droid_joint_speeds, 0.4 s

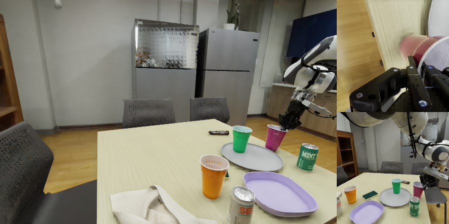R joints -44 57 4 -68 16 115 -37, 581 -416 98, 8 35 -93, 23 90 36, 8. Camera 94 444 403, 88 -39 -26, -40 -92 3

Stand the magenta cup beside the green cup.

[0.19, -0.35, -0.13, -0.37, -0.16, 0.23, 0.18, 0.92]
